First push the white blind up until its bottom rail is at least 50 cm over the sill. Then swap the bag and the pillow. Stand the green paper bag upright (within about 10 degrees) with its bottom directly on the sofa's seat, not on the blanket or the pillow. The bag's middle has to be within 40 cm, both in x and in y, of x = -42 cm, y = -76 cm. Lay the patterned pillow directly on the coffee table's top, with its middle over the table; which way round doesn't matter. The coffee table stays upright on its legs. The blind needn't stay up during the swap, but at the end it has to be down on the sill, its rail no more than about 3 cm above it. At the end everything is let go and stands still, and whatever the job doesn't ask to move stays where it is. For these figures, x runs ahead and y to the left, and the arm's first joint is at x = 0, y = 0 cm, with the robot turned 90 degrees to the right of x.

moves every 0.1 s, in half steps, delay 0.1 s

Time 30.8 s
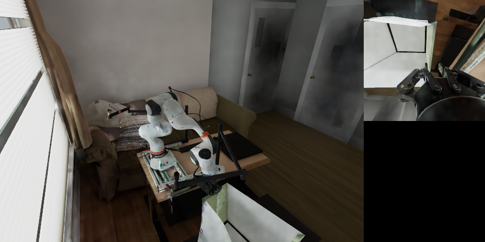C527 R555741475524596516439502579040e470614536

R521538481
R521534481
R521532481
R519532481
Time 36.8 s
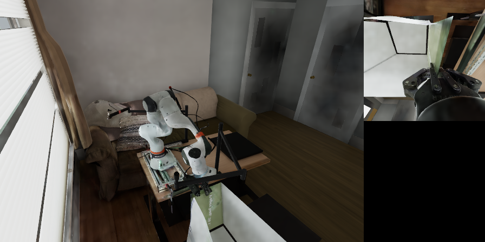C527 R539737466525596508456504589007e465610541

R408478497504528500494
R424480496502524500494
R422478498502524498494
R420478501502524498494
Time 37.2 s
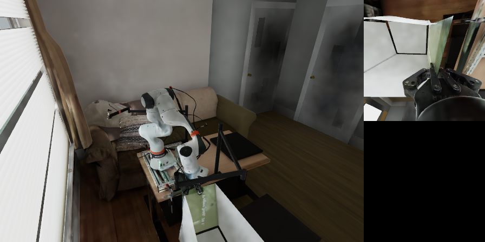C527 R529735464526597506466504594007e462607546

R410476499502528498494
R424480500502522498494
R422478502502522496494
R420476505502524496494
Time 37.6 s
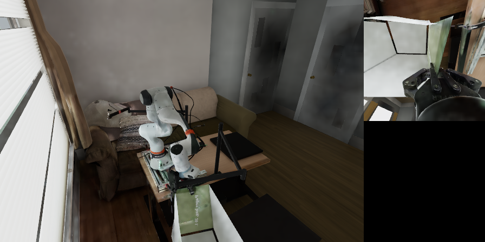C527 R517733462526596503478503597007e459605552

R412476503502526496494
R428478504500520496494
R426476506500520496494
R424474508500522494494
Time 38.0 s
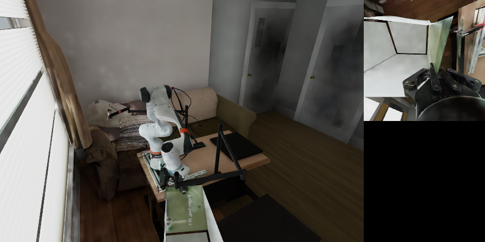C527 R505730461527596500490503599007e457604557

R414472509500524494494
R428476508500520494494
R426472512498518494494
R426468516498518492494
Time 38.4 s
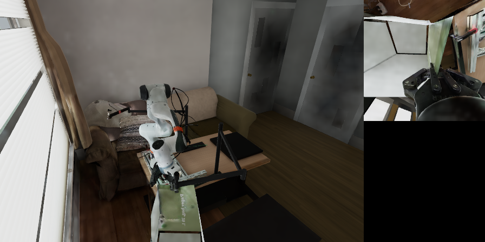C527 R494727461528596496501503600007e456603563

R419464519496520490494
R432468516496514492494
R433462522494512490494
R433458528494512490494
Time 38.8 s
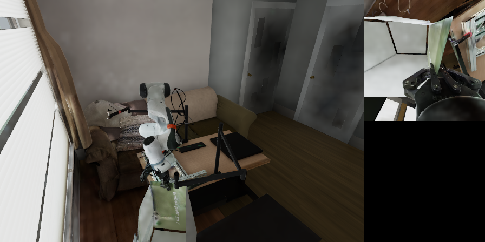C527 R482723462529595492512504599007e454602570

R427452532492514488494
R441458528494510490494
R431442540490512486494
R422426553487514484494
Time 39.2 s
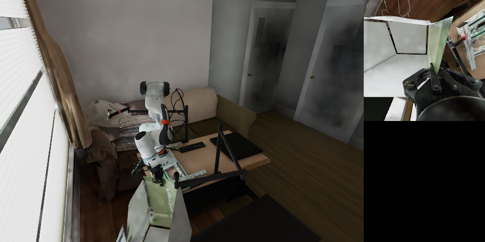C527 R472718466531594488520506598007e454603580

R416404571483514483494e523536655
R417386583479512481494e534552677
R437372592475510483494
R453364596474510485494
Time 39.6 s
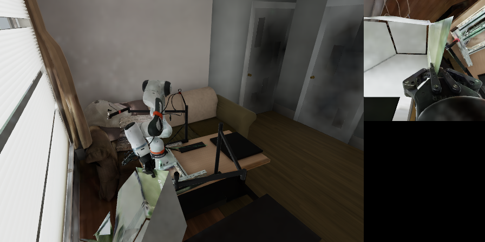C527 R459706474537591481529508595007e456606597

R477360595474510489494
R489358592476510493494
R507356584480516499494
R520354575484520503494
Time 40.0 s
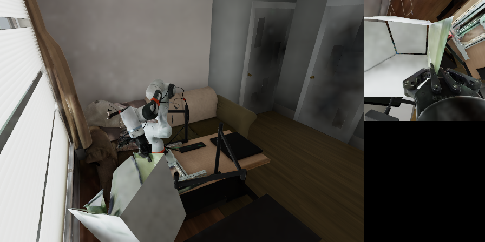C527 R454686486541586470535516592007e463619620

R536352561488526506494
R548350547492530510494
R557348530499534516494
R563348520503538518494
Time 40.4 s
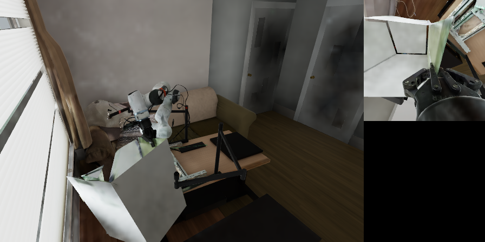C527 R462663497533586460548521585007e472634634

R568352506507542518494
R570352496509546518494
R568358486513548518494
R565362478515548516494
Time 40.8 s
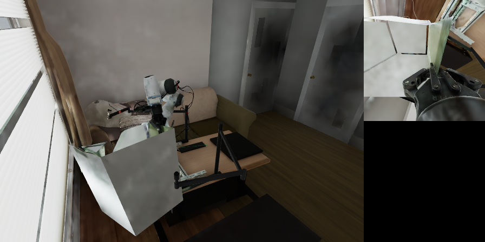C527 R472646500518589457562524575007e479638634

R559368466516548511494
R555372458518550509494
R545378453518550505494
R538382451516550503494
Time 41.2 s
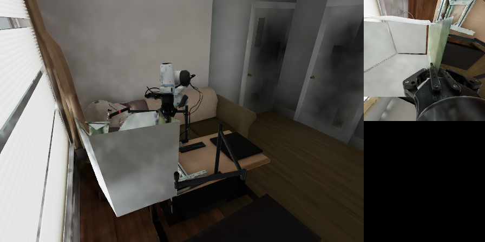C527 R483630499500592460578525557006e488634626

R524388449514550500494
R516394449512550498494
R502402450508550496494
R492408452506550494494
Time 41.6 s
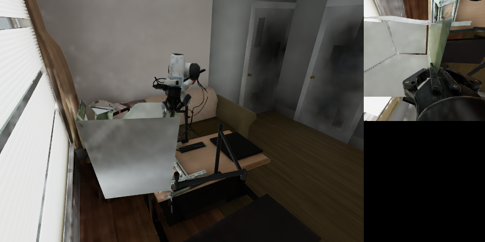C527 R488619495489594467591523535006e493626612

R477416455502550494494
R467420457498550494494
R453426461496548494494
R443432466494548496494
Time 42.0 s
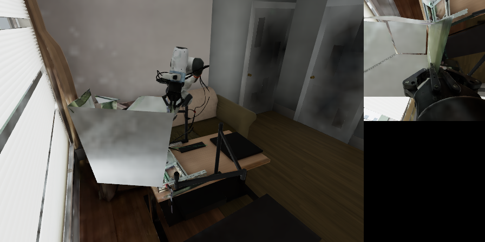C527 R485609491482594471598520505006e496621600

R431436472492548498494
R421440477490550500494
R409442485488548502494
R402444493490546504494
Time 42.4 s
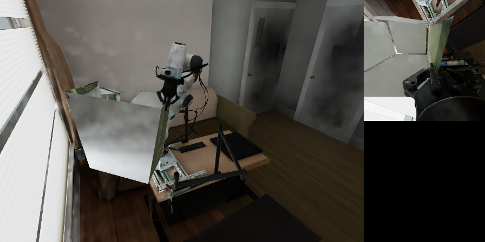C527 R477604489475593472596520481006e497620594

R420452497492534504494
R416452505494530506494
R412450513494528508494
R405448519496528508494e483482471
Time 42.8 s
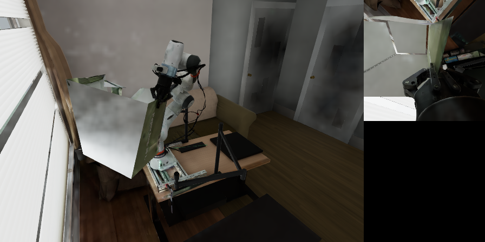C527 R465599489465590474589523460006e498620589

R401444527498526510494e481480471
R401444531500524510494
R401444533502522510494
R421452523502516506494
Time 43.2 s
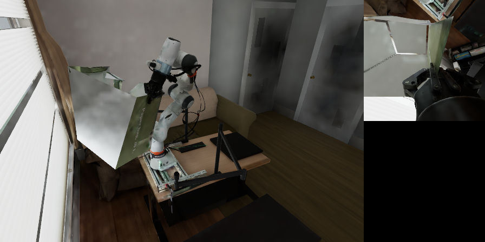C527 R454595494457588479581527448006e498619587

R421452525504514506494
R417448531506512506494
R409444539508512508494
R423450530508508506494
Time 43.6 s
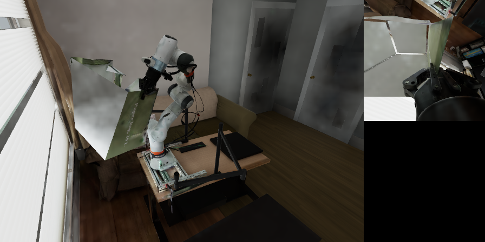C527 R445591499451586484574531440006e498618585

R421448535510506504494
R419448539512506506494
R411442547512506506494
R423450536510504504494
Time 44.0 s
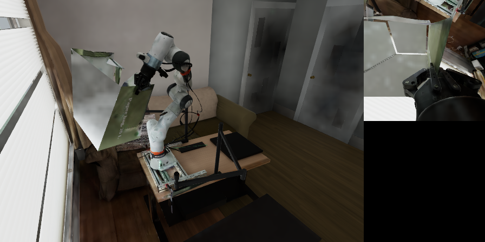C527 R436586506446584491567536436006e496617582

R423450540512504504494
R421450545514504504494
R414446553516504505494
R425454540512502502494
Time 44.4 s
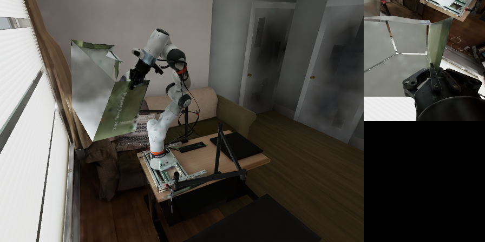C527 R427580514442582500561543433006e494615580

R425452544512502502494
R424452548514504502494
R418448559516504501494
R429456546512502500494
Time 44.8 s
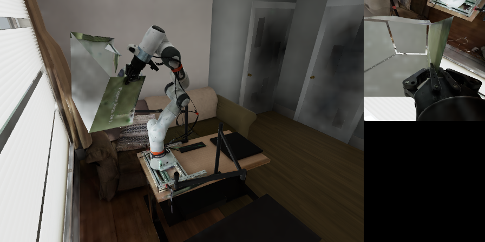C527 R420576521440580506557547432006e491613578

R428456548512502500494
R426454554514504500494
R422452561514504502494
R430460550512502500494
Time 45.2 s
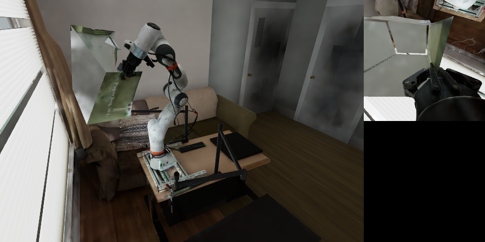C527 R413571530439578513552552432006e489612576

R433464544512502498494
R439468540510500498494
R443470538510500498494
R447472534508500496494
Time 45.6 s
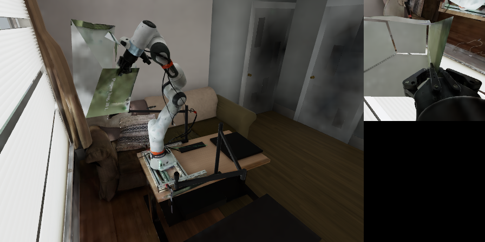C527 R407567537439577519548555432006e486611575

R453474528508498496494
R455478521508498496494
R457480517508496496494
R457482517508496496494
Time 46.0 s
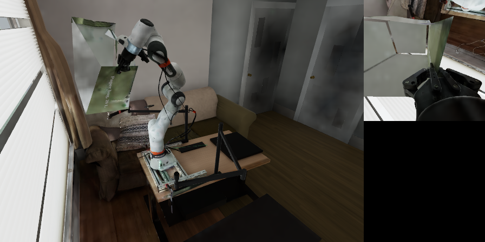C527 R405565541439576522546556431006e485610574

R459482517506496496494
R459482517506498496494
R460482513506496496494
R462486509506496496494
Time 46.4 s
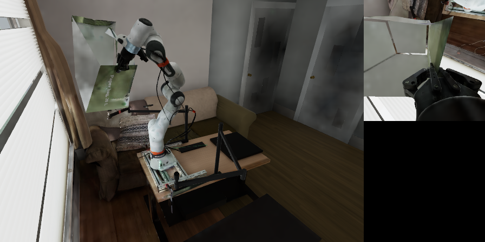C527 R403564543439576524544557431006e484609574

R464488505506494496494
R466488503504494496494
R468488503504494496494
R468488503504494496494
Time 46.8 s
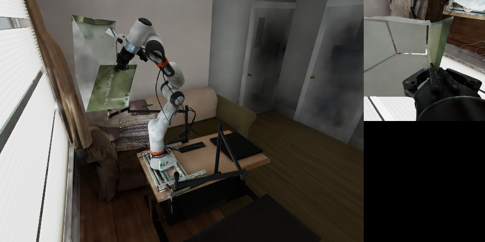C527 R403564544439576524544558431006e483609574

R470490503504494496494
R478494501
R488496498
hold
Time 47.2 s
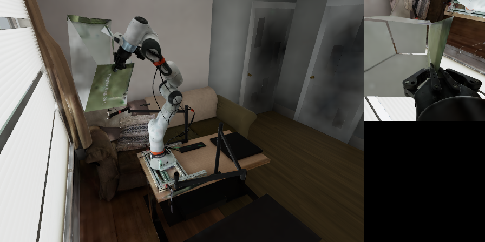C527 R398563544440577524547558434006e480608573

R506498500
R510500500
R508502500
R506504500
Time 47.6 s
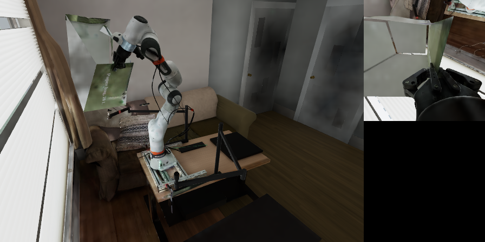C527 R398562544440577523548558434006e480607572

R504504498
R502504498
R502506498
R500504498
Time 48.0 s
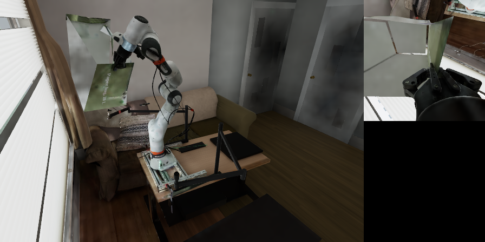C527 R399562544440576523548558434006e480608572

R500504500
R500504500
R500504500
hold
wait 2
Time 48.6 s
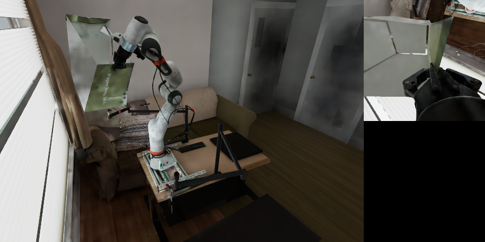C527 R399562544440577524548558434006e480608572

hold
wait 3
R483490525502506502494
R470482551504510502494
R456474573506514502494
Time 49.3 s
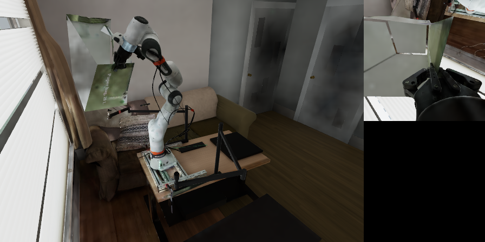C527 R399562545440576525546559434006e480608572

R458476563506510500494
R456474565506510500494
R454470570504512500494
R453464580504514500494
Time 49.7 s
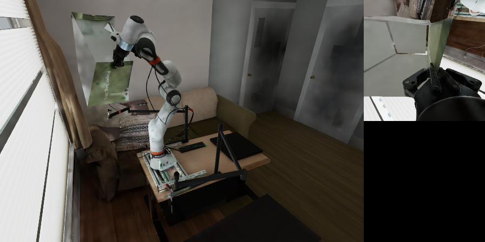C527 R394560557443575534540561431006e478607572

R460468563504508500494
R460470567502510498494
R462472573500512498494
R463472585500516496494
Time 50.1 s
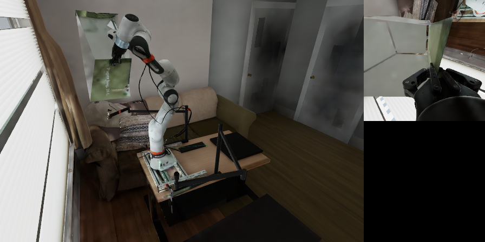C527 R390558567446575539535562429006e475606571

R470476569500512496494
R472480571498512496494
R476484575496514494494
R479486587494518494494
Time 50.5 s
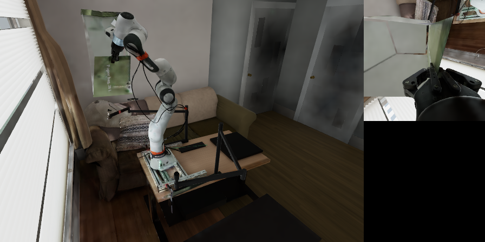C527 R386556578451575544528562426006e471605570

R482488571496514494494
R484492573494516494494
R486494576492518494494
R487496588490520492494
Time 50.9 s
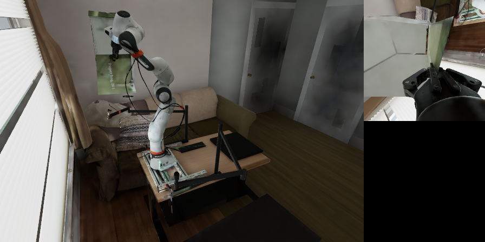C527 R384555590457577547521560423006e466604571

R488496570492516494494
R488500572492516494494
R490502574490518494494
R495504586488520494494
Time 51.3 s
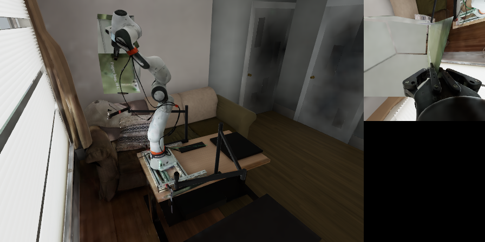C527 R383556602464579549513556418006e461603571

R494502570490516496494
R494506570490516496494
R494510570488516498494
R496514578486518498494
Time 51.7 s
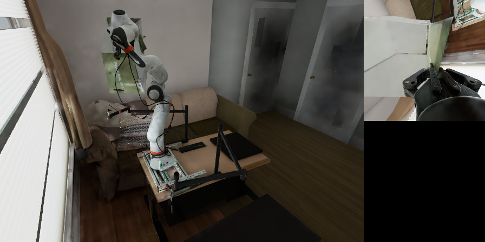C527 R384557615471582549504553415006e456602573

R496512560488512498494
R496514560488512498494
R496516562488514500494
R496520572486516500494
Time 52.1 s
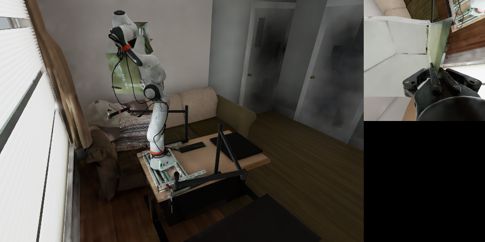C527 R386560628477585548494548412006e452602576

R494514558488512500494
R494514560490512502494
R492516564490512502494
R494520574490514502494
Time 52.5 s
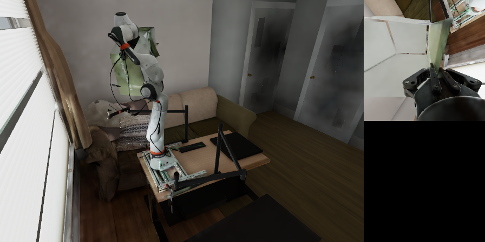C527 R389563638482588545486543411006e449602578

R492512560494510504494
R490512564496510504494
R490514566496510506494
R493520578494510506494
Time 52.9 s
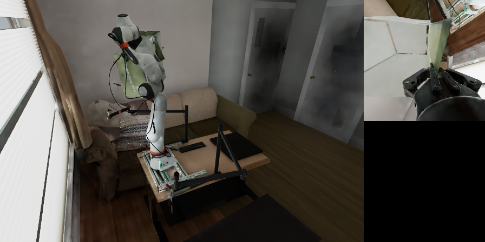C527 R391567648486590542477538411006e447602581

R490518564496508504494
R492524566496508504494
R492526570498508504494
R495532578496508504494
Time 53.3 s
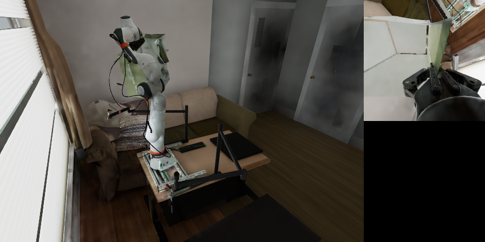C527 R394570659488591541470536412006e446603583

R492526562496506504494
R494530564498506504494
R492530568498506504494
R494536576498508504494
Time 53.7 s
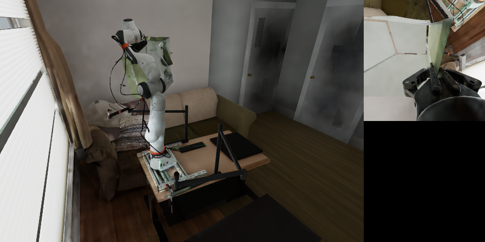C527 R397576671490591540463534414006e447603585

R492530560498504504494
R494532562500504504494
R494534564500504504494
R496540574500506506494
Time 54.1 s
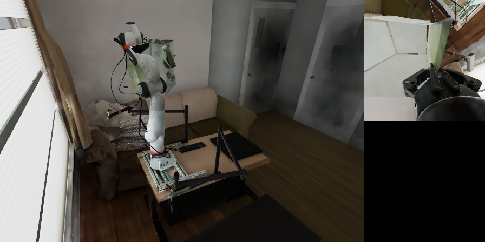C527 R400580680492592539458532415006e448603586

R494532558498504506494
R494536560498504506494
R494538562500504504494
R498544572502506504494
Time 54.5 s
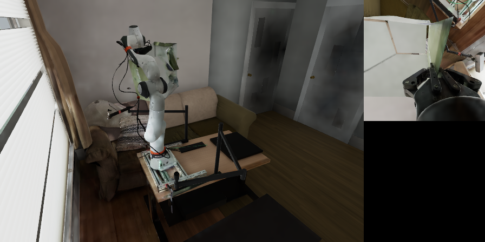C527 R403587690493592538453531417006e448603587

R494536558
R494540558500504504494
R496542560500504504494
R498548568500506504494
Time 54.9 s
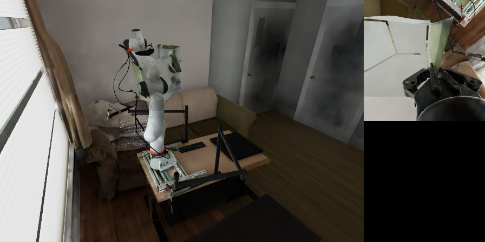C527 R406593699495592538448530420006e449603588

R496538556
R496544556502504504494
R496546556502504504494
R500554562502504504494
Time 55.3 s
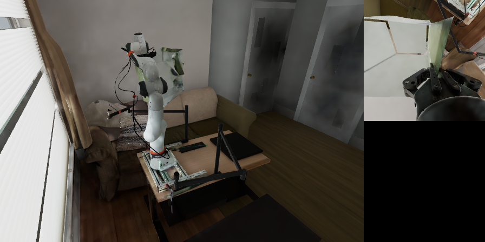C527 R410601708497592538444530422006e448604590

R496544550502504504494
R498548550502504504494
R498552550500506506494
R500560554500508506494
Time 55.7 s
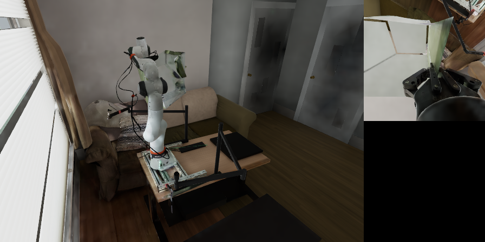C527 R413609715498593538441530425006e448604590

R497548544500506506494
R497552544502508504494
R497556542502508504494
R499566546500510506494
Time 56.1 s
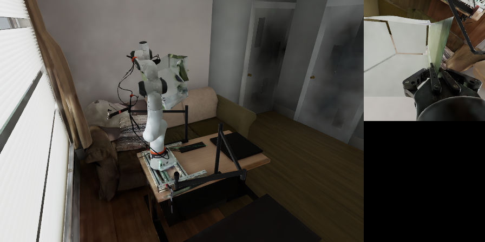C527 R417619722500593537438529427006e447604592

R497552536500508506494
R499556536500508506494
R499560536500510506494
R501570538500512506494
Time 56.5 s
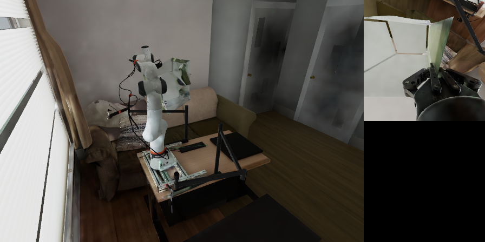C527 R421629727501593535434527430006e446604592

R497556532500510506494
R499560532500510506494
R499562532500510506494
R503570534500510506494
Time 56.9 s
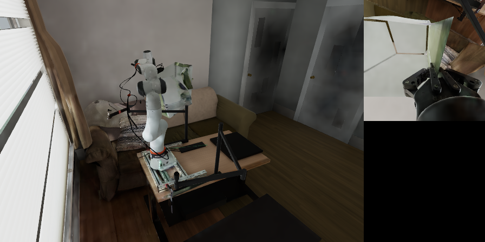C527 R425639731502594534430526433006e445605594

R499556530500508506494
R501558530500510506494
R503562530500510506494
R507570532500510506494
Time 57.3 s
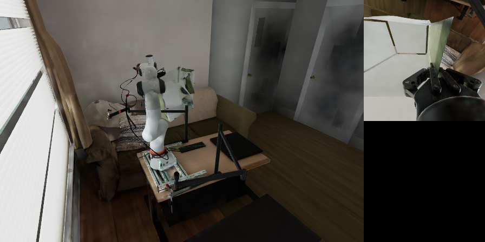C527 R428650734503595532427523436006e444605595

R503556528502508506494
R505560530502508506494
R505562532500506506494
R509570534500508506494
